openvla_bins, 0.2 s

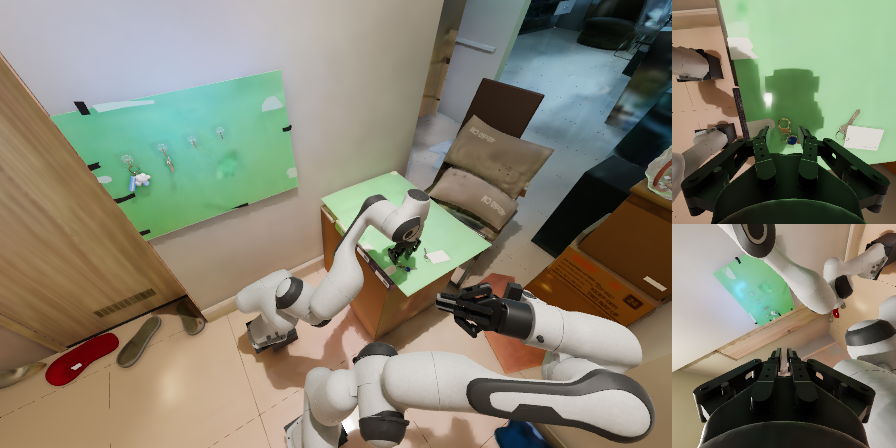R 242 172 603, -95 -19 26, -9 94 33, 11. L 256 136 1071, 1 69 73, 90 -32 29, 46. Camera 1512, 0 -69 -72

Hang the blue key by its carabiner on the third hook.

128 128 128 128 128 128 32 128 134 133 128 124 125 103
